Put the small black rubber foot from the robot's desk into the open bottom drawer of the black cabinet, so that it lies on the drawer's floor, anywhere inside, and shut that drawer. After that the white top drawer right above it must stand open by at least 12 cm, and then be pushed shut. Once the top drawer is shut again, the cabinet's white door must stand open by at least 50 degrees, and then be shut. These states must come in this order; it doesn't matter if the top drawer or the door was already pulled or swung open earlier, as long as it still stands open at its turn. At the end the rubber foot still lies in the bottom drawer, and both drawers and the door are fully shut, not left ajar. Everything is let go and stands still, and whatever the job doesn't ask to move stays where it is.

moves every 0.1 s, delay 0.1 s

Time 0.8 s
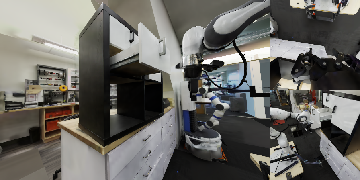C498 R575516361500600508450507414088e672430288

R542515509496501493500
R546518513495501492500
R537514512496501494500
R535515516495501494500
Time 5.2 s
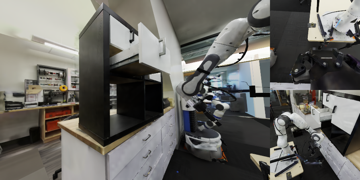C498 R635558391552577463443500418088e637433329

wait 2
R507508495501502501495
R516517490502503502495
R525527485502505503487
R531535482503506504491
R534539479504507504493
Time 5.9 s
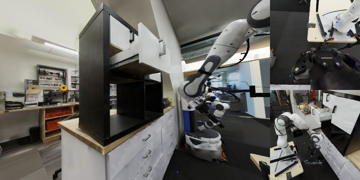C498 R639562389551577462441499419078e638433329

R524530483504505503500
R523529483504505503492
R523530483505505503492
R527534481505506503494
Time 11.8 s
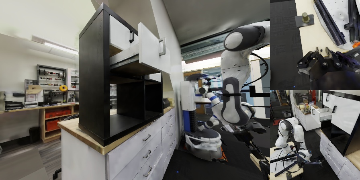C498 R673604370534586462426500433037e640442347

hold
hold
R500499499500501500463
R500499499500501500463
R500499498500501500466
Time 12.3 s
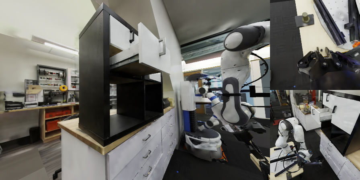C498 R673604370534586462425500434030e640442347

R499500497499500500476
R499500496499500500486
R500500497499500500492
R500500497499500500492
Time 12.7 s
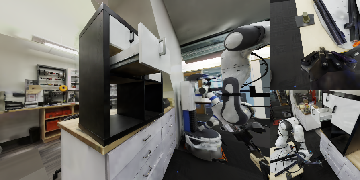C498 R673604370534586462425501434008e640441347

R499500497499500500492
R500500497
R500500497
R500500498
hold
R499491500
R497482502
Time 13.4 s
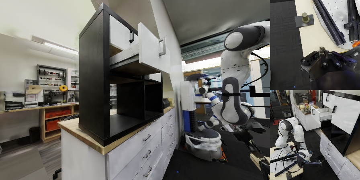C498 R673604370534586461425500434008e640441347

R496473505
R494466509
R495471509
R497478508503499501492
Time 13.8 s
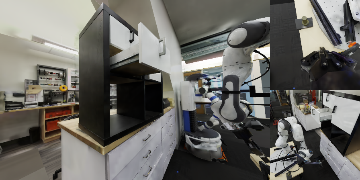C498 R672599369534585459424499435008e642439344

R500486506
R503491503
R503493503
R504493503
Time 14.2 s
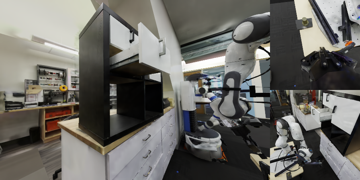C498 R671596370532586460424499435008e643437340

R502493504
R501495503
R500497501
hold
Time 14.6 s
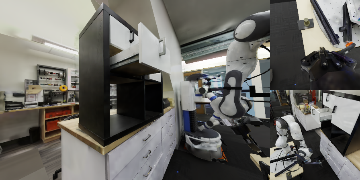C498 R672595371533586462425500434008e644436339

hold
hold
hold
hold
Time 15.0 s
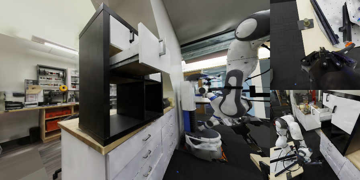C498 R672595371533586462425500434008e644435338

hold
R492493506500496500493
R484486512501493500493
R470472521503488502493
R459461529504485503493
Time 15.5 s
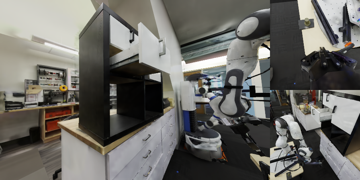C498 R670593372535586463428500431008e644435336

R452450533506482504493
R450444533507480505493
R452439531507478507493
R454437528507477508493
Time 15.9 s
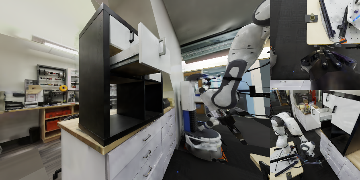C498 R657581381538589475441503419008e648430324

R457434525508475509493
R459433523508474509493
R462432519508473510493
R464432517508473510493
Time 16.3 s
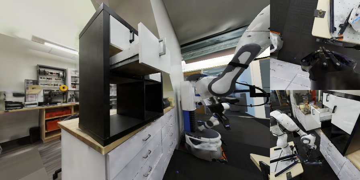C498 R643562389535593492460507408008e658427309

R466432515508473510493
R468432513509473510493
R470432511509474510493
R471432510509474511493
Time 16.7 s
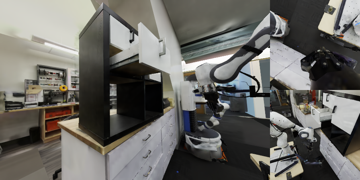C498 R633543394526596508482513402008e669428295

R473432508509473511493
R473432507509473511493
R472432505509473511493
R471432505509474512493
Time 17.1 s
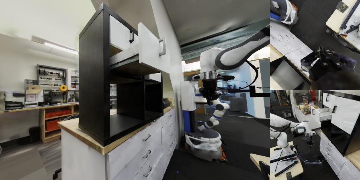C498 R626523397513596524504524403008e681433284

R469432504508473512493
R468432503508473512493
R467431503507473512493
R466430502507473512493
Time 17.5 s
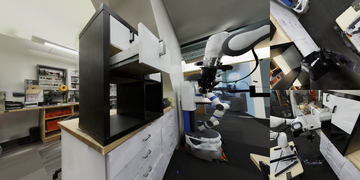C498 R619504399495593536523536410008e692440279

R464430503507473511493
R463429503508473511493
R462428503508472511493
R462427503508472510493
